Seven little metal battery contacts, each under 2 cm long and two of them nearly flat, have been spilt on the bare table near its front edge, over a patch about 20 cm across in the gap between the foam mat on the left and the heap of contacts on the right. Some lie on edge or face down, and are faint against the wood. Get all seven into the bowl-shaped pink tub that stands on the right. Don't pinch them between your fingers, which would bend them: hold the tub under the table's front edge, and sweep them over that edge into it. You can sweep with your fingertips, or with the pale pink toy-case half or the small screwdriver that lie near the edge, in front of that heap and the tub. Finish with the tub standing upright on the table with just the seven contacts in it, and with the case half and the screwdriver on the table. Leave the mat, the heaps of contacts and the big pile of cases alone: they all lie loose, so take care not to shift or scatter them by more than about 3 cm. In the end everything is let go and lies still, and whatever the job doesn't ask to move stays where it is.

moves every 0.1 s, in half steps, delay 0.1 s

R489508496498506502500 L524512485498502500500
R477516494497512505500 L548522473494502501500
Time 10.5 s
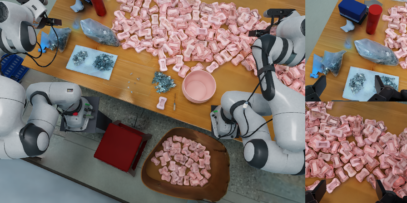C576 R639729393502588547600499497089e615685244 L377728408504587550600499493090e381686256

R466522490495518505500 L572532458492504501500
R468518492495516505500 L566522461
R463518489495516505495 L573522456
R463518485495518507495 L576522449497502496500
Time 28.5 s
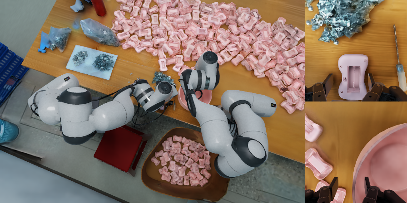C576 R573803360503600506484507401052e587701242 L518824323499600501596501472068e434686280

hold
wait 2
L504494501
R504500497 L507488503498504498500
R504500497 L509484504
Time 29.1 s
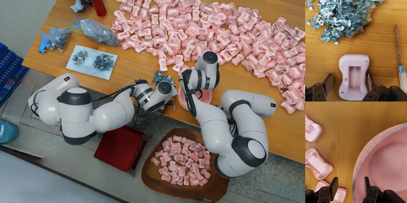C576 R573803360503600506484507401052e587701242 L518823324499600501596501472068e434687280

R503500495500500502500 L511480502
R503500495 L510478500498506498500
R503500495503500504482e510516486 L510482498498506498500
R501500496502500502482e508518486 L506486497
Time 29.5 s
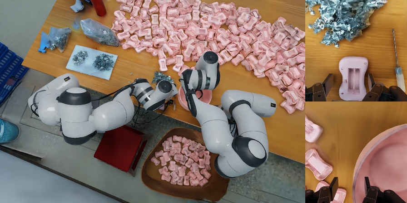C576 R574803360502600506484506402051e588701241 L519822325500600502596501471068e434686280

R499500496502500502460 L503490495498504498495
R500498500502500502463 L501492496498504500495
R500498502502500502466 L501494496498504500490
R502498502502500500481 L501494496498504500494
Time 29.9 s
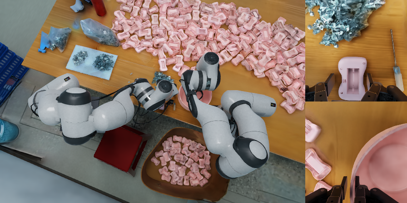C576 R574803359501600506484507402009e589702240 L519822325500600502596501471061e433686280

R502498502502500500491e494526489 L501494496498504500460
R500498502500500500491e492524491 L503496495498502498460
R500500502500500498491 L503496495498502498460
L501496496498502500460
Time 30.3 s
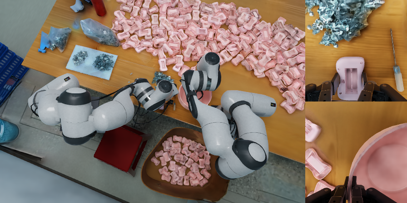C576 R574803359501600507484507402009e589704239 L519822325500600502596501470043e433686280

L501496496498502500460
L501496496498502500460
L500496498498500500460
hold
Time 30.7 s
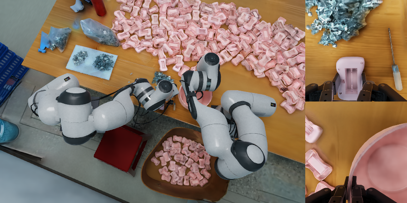C576 R574803359502600507484507402009e588706239 L520821324500600501595500470043e433686280

R496500501
R494500499
R494500499 L496502503
R496500499 L496502503
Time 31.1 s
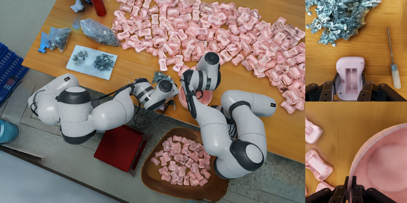C576 R574803359502600507483507402009e587706239 L520821324500600500595500470043e433686281

hold
hold
hold
hold
